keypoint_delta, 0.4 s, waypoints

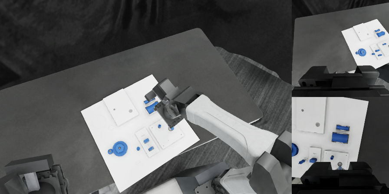R 105 691 201, -13 98 17, 78 -1 63, 13. L -253 589 -17, -10 83 56, 98 0 18, 30. Camera 762, 0 91 42, 100 0 0

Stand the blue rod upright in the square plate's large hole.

R499504500510500507490501491 L500500500505500501496500499
